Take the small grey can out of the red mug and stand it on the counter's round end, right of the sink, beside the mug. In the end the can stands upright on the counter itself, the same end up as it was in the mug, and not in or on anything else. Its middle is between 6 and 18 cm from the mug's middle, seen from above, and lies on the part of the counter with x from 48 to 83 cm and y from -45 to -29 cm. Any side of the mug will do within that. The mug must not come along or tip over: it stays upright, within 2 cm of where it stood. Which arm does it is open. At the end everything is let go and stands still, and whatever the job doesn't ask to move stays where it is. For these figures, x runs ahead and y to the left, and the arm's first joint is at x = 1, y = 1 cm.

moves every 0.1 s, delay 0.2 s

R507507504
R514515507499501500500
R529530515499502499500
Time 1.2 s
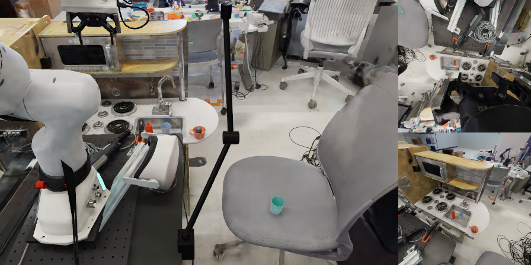C539 R417589462489599511403492479088e414509336

R542542521499502498500
R554555527498502497500
R560562529497502497500
R563566531496503497500
R564568532496503496500
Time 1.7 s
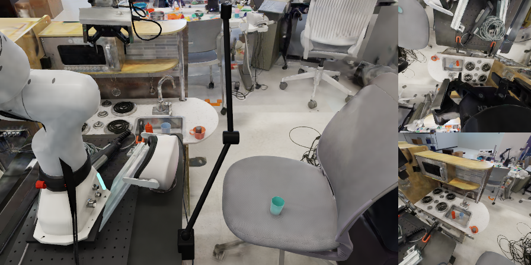C539 R427600467489599511402491483088e415505345

R565567534496502496500
R565566536496502496500
R564567537496502496500
R562568538496503497500
R561570538496503497500
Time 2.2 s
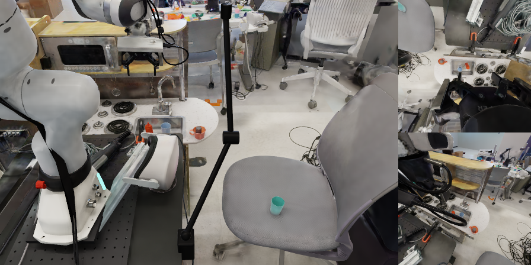C539 R448624476492599509401493488088e419499374

R560572538496502497500
R560574538496502497500
R561575537496502497500
R559577537497503497500
R557578537498503497500
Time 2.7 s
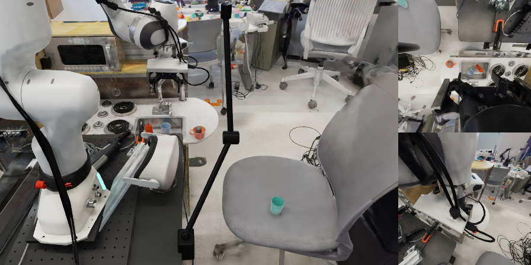C539 R468648486495600505400495493088e423507409

R552577535498502498500
R548574534499502498500
R541567532499502499500
R536559529
R529548526501502499500
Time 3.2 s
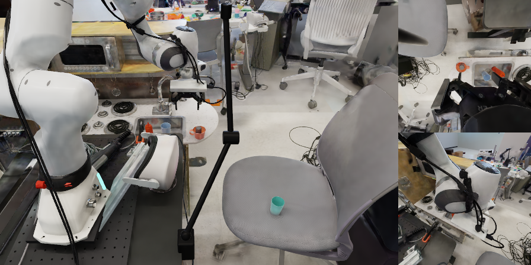C539 R486674494499600500400499498088e431526434

R524539523
R518529519
R513521517
R509512513
R506506511
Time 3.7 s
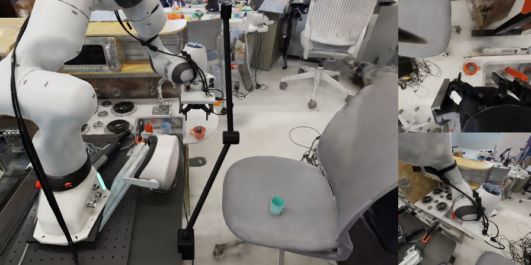C539 R495690499500600498400500500088e438541443

R504503509
R503501508
R502501507
R502501506
R502501505
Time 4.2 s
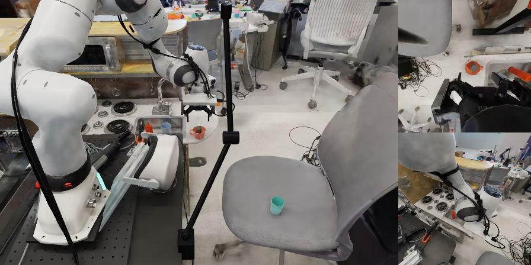C539 R496692501501600499400501500088e439544444

R502501503
R501501502
hold
hold
hold
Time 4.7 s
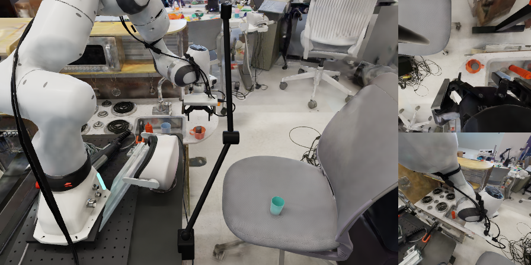C539 R497693502500600500400500500088e440545444

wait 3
R500505496
R499510493
R499513491
R499511492
R499510493499500500495
R499508494500500500495
R499508495500500500495
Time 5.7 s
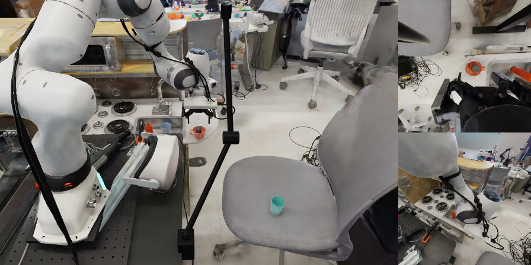C539 R497696501500600500400500500088e440547445

R499507496
R499506496500500500492
R499505497500500501492
R499504498500500501486
R500503499500501501493
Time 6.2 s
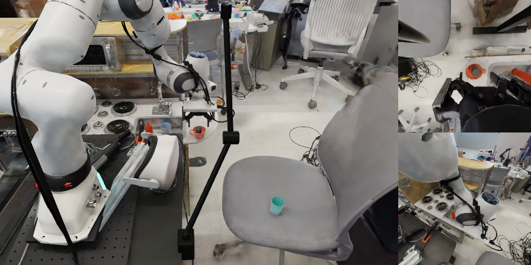C539 R496699500500600500400500500078e441548445

R501502500500501500488
R500501500500500500494
R500501501500500500488
R500501500500500500493
R500501500500500500488
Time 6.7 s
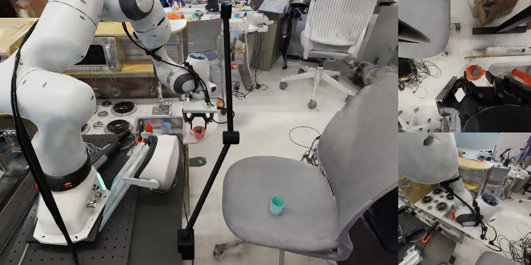C539 R496700499500600500400500500061e441549445

R500501500500500500494
R500501500500500500460
R501501500500500500460
R501501500500500500460
R501501500500500500463
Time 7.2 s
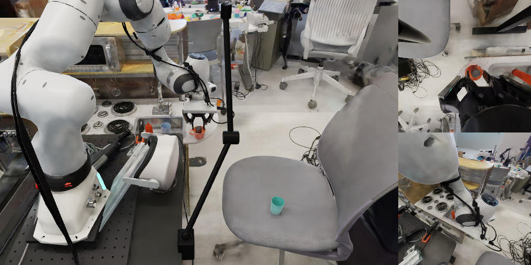C539 R496700499500600500400500500042e441549445

R500500500500500500472
R500500500500500500475
R500500500500500500475
R500497500500500500475
R499495500
R499488500
R499481499
R498471499
R498463497
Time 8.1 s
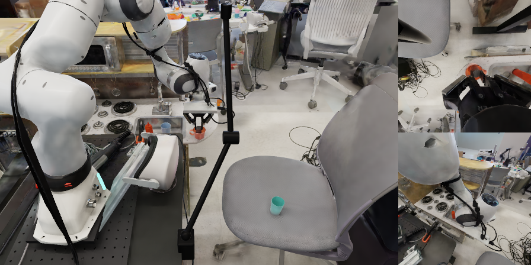C539 R497700500500600500400500500025e442549445

R497458494
R494457490
R494463495496500501490
R494469501496500501490
R496479514496500501490
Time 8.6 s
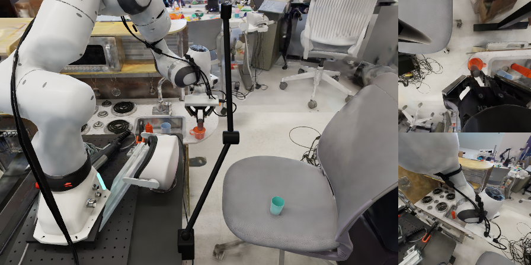C539 R499691503501600504400501500025e441544443

R500486525496500501490
R504497534495500501490
R508507539495501500490
R508511528495501499490
R508520523495501499490
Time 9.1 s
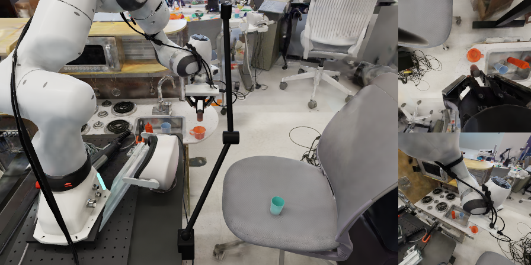C539 R498684512499600504400499500025e440544443

R507524518495500499490
R506521514495500499490
R505521510495500499490
R504519506495501499490
R504516503495501499490
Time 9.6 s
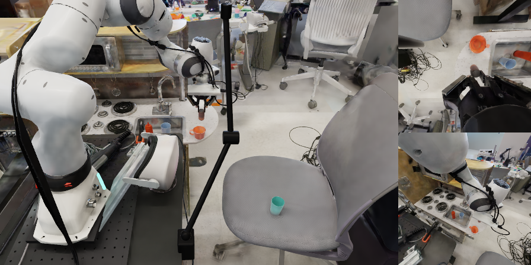C539 R500691521499600504400499500025e441554447

R503512501496501499490
R503510499496500500490
R503508498496500500490
R503507497496501500490
R501506497496501500490
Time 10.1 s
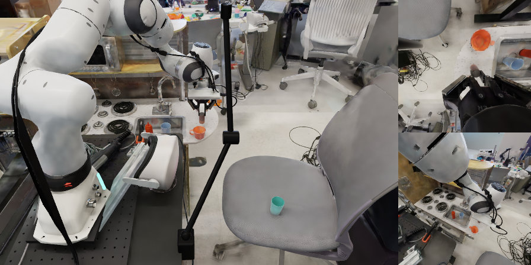C539 R501698523500600503400500500025e442560449

R500506497496500500490
R499506498496500500490
R500504498497500500490
R500502498497501500490
R499501497497501500490
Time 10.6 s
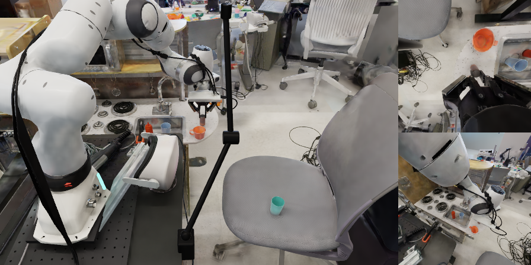C539 R501700523500600503400500500025e442563450

R499501497497501500490
R499501497497501500490
R499501497497501500490
R499501497497500500490
R499501497
R499501497
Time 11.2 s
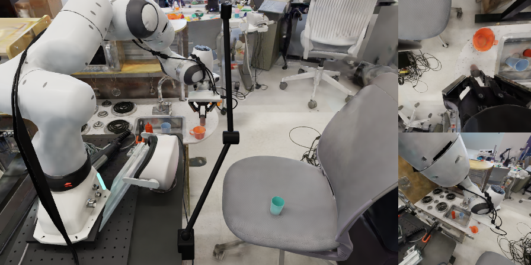C539 R501701523500600502400500500025e442564450

R499501497
R500501498
R500501498
R500500498
hold
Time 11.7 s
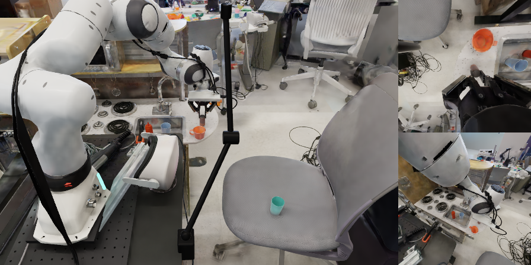C539 R501701523500600501400500500025e442564450

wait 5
R500500499499500500540
R500500499499500500540
R500499499500500500540
R500496502501500499540
R499486503501500499540
